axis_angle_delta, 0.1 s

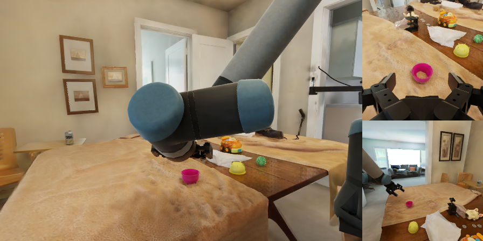R 399 163 120, 40 -77 -50, -89 -46 0, 85. Camera 105 556 274, 61 -78 -11, -79 -62 -2

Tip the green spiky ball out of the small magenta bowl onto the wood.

done
